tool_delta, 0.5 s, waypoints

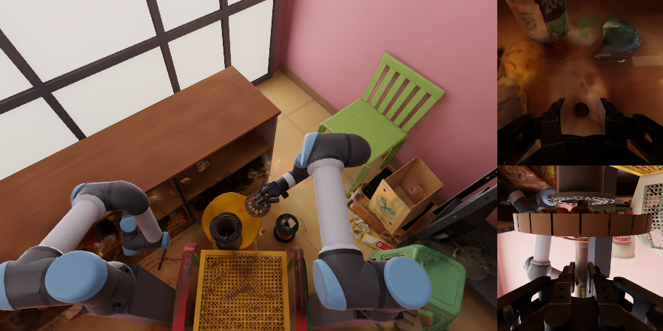R 53 1262 568, -83 0 -56, 56 -1 -83, 15. L -667 1555 605, -36 80 48, 80 0 60, 40. Camera 1588, 0 86 51, 100 0 0

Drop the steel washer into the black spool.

R500500500500500500485 L497499510500500500499
